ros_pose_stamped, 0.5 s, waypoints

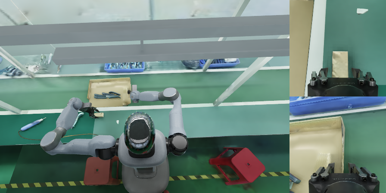R 637 130 12, 62 24 -74, 11 -97 -22, 34. L 366 443 19, 0 -33 -94, -100 -1 0, 61. Camera -116 -27 1304, 46 0 -89, -3 -100 -2
right_pose: {position: {x: 0.6369, y: 0.1304, z: 0.0123}, orientation: {x: -0.933, y: -0.015, z: -0.336, w: 0.126}}
right_gripper: {position: 0.0337}
left_pose: {position: {x: 0.3660, y: 0.4429, z: 0.0188}, orientation: {x: 0.699, y: -0.695, z: 0.118, w: 0.116}}
left_gripper: {position: 0.0613}

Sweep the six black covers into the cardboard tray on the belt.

right_pose: {position: {x: 0.6066, y: 0.1212, z: 0.0523}, orientation: {x: -0.934, y: -0.012, z: -0.334, w: 0.123}}
right_gripper: {position: 0.0344}
left_pose: {position: {x: 0.3666, y: 0.4629, z: 0.0748}, orientation: {x: 0.699, y: -0.696, z: 0.118, w: 0.115}}
left_gripper: {position: 0.0619}
